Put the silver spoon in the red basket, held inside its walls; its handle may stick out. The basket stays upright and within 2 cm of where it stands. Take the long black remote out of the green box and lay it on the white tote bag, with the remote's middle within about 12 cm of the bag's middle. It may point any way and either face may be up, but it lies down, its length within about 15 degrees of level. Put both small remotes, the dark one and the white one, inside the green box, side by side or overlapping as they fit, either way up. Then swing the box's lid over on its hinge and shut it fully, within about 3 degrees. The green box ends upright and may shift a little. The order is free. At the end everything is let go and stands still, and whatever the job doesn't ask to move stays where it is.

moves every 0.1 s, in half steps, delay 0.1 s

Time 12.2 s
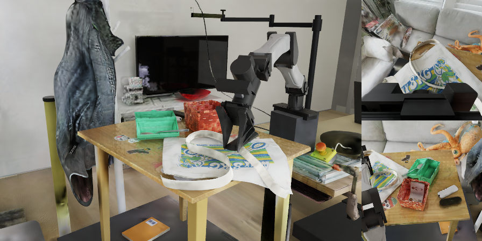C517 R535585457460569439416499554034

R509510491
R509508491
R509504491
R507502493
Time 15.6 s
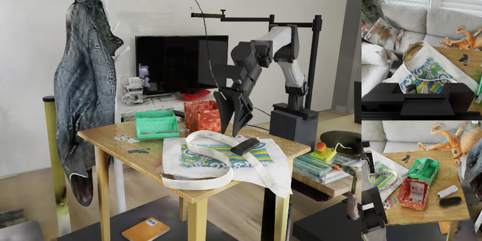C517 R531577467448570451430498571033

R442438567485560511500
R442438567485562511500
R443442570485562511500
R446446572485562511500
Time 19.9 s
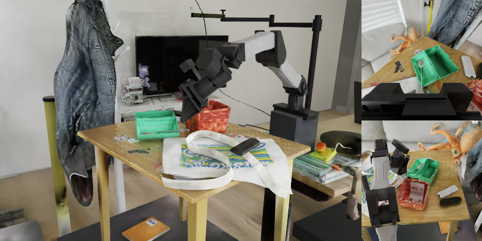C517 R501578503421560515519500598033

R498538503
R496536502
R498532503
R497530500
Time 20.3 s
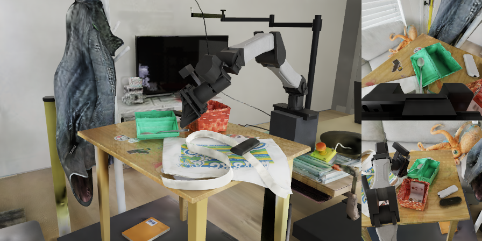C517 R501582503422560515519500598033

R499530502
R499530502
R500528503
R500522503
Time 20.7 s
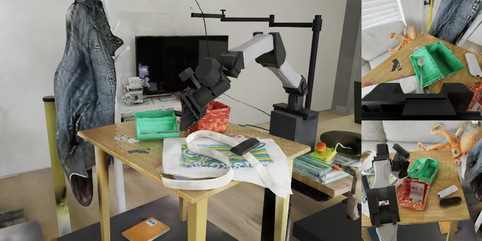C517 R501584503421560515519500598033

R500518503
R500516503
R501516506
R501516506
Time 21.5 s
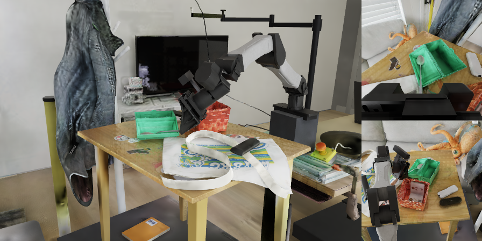C517 R501586503422560515518499598033

hold
hold
hold
R500500500500500500468
R500500500500500500468
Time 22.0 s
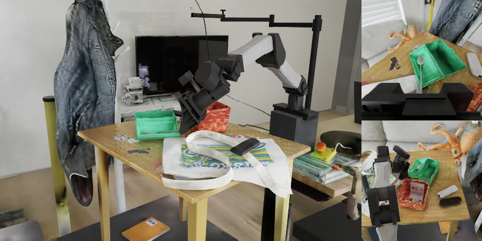C517 R501587503421560515518498598025

R500500500500500500482
R502500501500500500495
R500500500500500500495
R502500501500500500495
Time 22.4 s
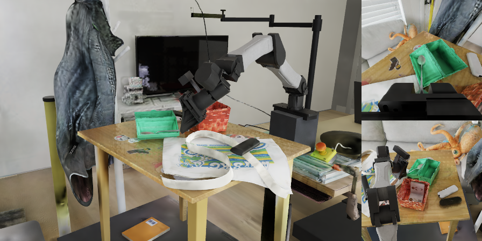C517 R501587503421560515518499598006

R502480501
R502460501
R503428502
R501394498
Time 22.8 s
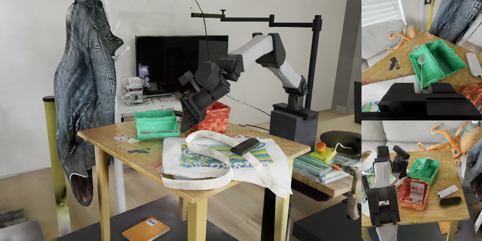C517 R501585504422560516518497598006

R504378501495500504495
R514384508495498504495
R546420533501496488495
R566424545504492481495
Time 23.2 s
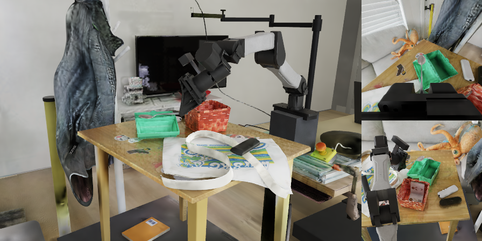C517 R501572504421560515518499598006

R564422538500492480495
R565414536494490484495
R567418538492490484495
R580428547491488481495
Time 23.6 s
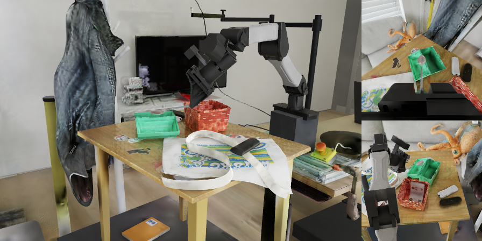C517 R511566511428568515514493599006

R558434532489490487495
R558434529489490487495
R561436529488490486495
R575438539491488481495
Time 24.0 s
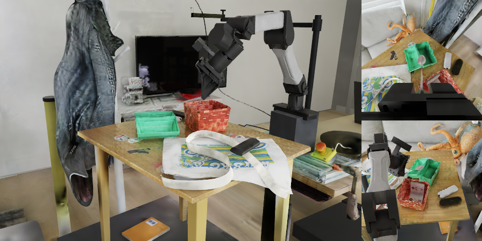C517 R520562517434574511509493599006

R562442534490490486495
R562436534489490487495
R568440536489490485495
R579440544491488481495
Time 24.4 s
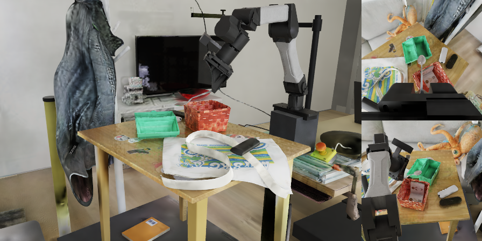C517 R530557523440580508505493600006

R564446534492490484495
R566448535492490484495
R571452538491488481495
R568460539494490481495
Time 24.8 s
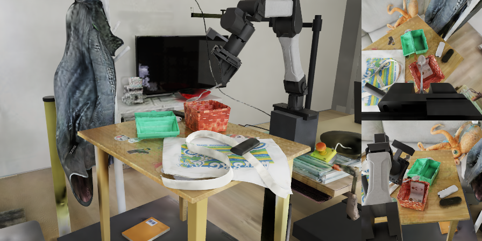C517 R539553528448585505500494600006

R555480537493488478495
R541504532490486476495
R523534526493484473495
R510542517491484474495
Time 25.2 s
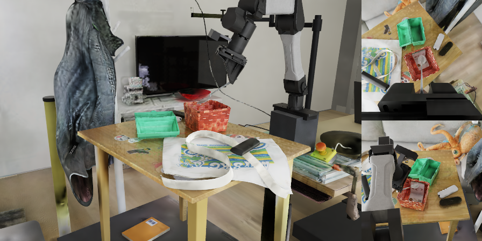C517 R545556535460591504495494600006

R497536500488484482495
R494532488488486486495
R493534485490488490495
R495528487490492493495
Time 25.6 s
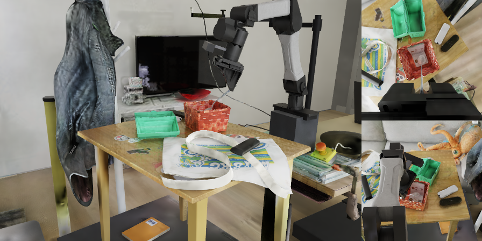C517 R545563537468595500490496599006

R494520488492494494495
R493514490492496497495
R493508490493496500495
R495508489493496500495
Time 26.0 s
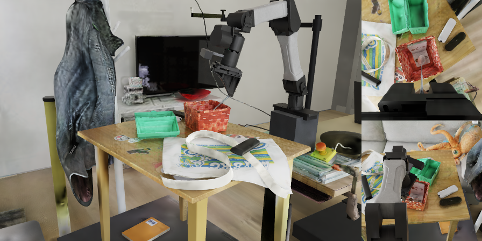C517 R544567537471596499488497599006

R495508489493498500495
R495510489493498500495
R494510491494498501495
R496508492
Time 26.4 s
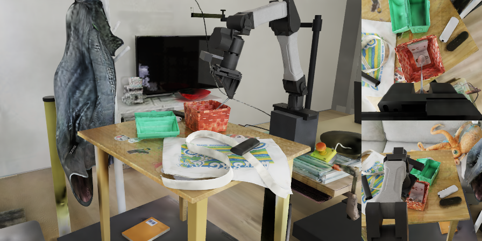C517 R545569537471596498487498599006

R496502492
R497498493
R499496494
R500496493
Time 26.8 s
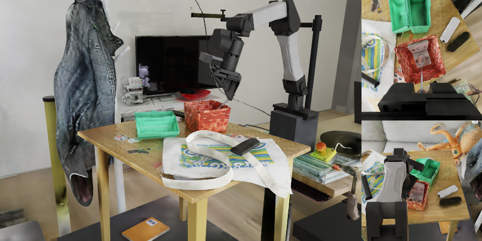C517 R544569536471596498486498599006

R499496494
R498496496
R498496496
R497496498
R497496498
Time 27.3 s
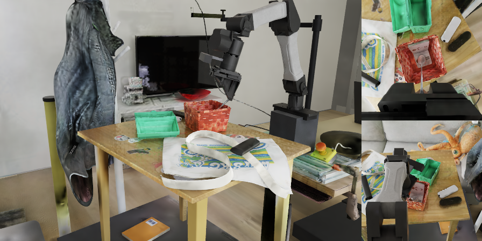C517 R544569536471596497486499599006

R497496498
R497496498
R497496498
R497496498
R497496498
R498498499
R497496498499502502521
R498498499499500502521
R498498499500500500519
hold
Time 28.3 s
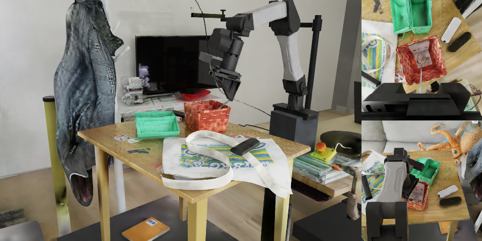C517 R544569536471596496486500599028

hold
R503502502
R505488503
R505472503
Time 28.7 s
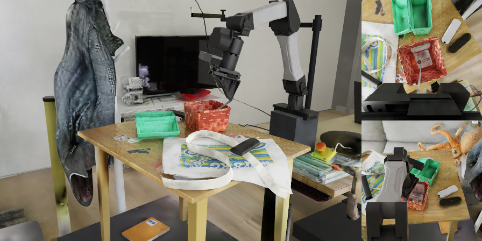C517 R543568535470595496486500599027

R501450506501504498500
R499440512501506498500
R486462530504516501500
R474488547508526503500
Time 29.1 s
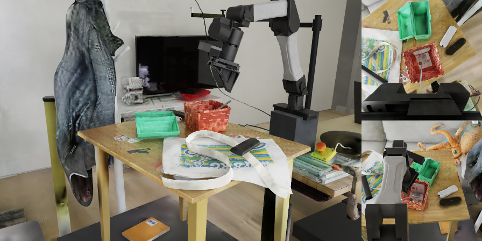C517 R541558535467594494488502599027

R460516563509536504500
R448526569511544508500
R458524551510534507500
R455530549510536510527
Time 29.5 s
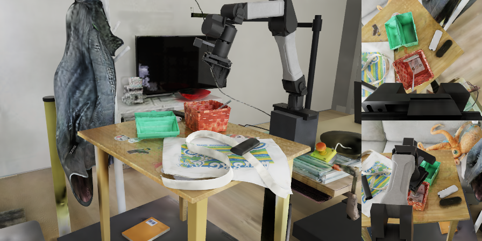C517 R534559543464593501503500600027

R450532550509538511527
R458528541507532510516
R451530551506536512500
R446532555508540513500
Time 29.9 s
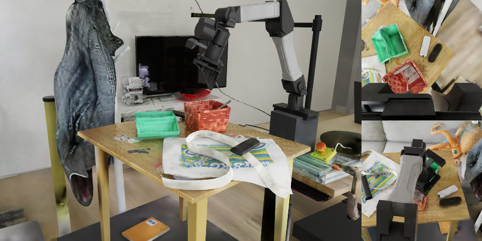C517 R527561550460591510519498598054

R457528543507532510500
R451530548509536511500
R445526549507538515500
R454518541505532513500
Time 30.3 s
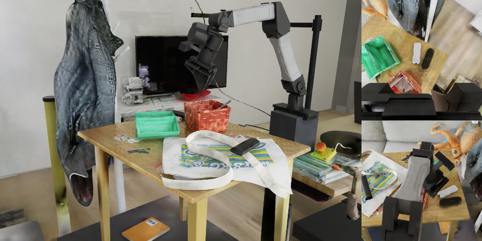C517 R520566558459589520536496593054

R447512543506534516500
R447508540506532516500
R446508538504532518500
R462508529505524513500
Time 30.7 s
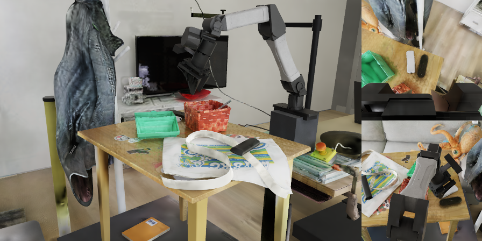C517 R514568564457586527548496587054

R469506527505522511500
R470504521505520511500
R470504521505520511500
R477506523504518508500
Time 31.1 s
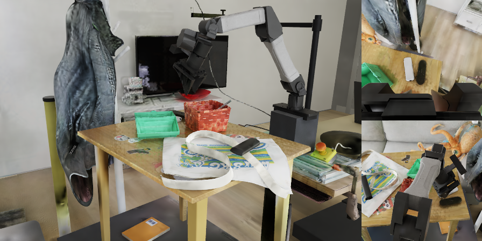C517 R509569568456584533557498582054

R479506522504516508500
R482504519503514507500
R481504516503512507500
R481504516503512507500
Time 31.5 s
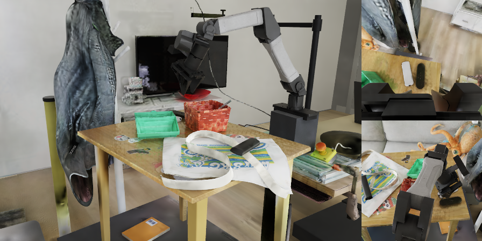C517 R507569570457583536562498579054

R481504516503512507500
R486504512504510505500
R489502509504508505500
R493500507502506504500
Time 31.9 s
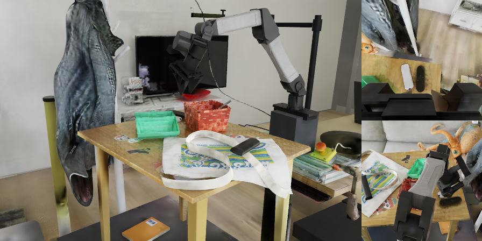C517 R505570572457582537564499577054

R494502505502506504500
R494502505502504504500
R495500504503504502500
R495502504
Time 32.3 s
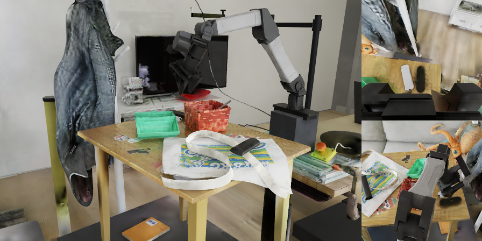C517 R505570572456581538565499576054

R498502503
hold
hold
hold
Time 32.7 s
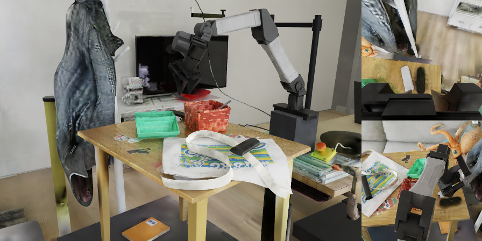C517 R504570573456581539566499575054

hold
R493512507
R484522516
R467542528
R452554537
R450552536
